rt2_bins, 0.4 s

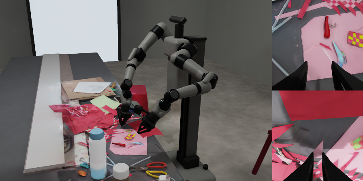R 450 158 26, 24 3 -97, -5 100 2, 12. L 439 457 129, 56 -32 -77, -50 -87 0, 38. Camera 913 1701 841, -32 -88 -34, -94 34 0

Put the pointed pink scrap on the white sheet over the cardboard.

0 119 103 190 131 129 113 227 128 128 128 128 128 128 145
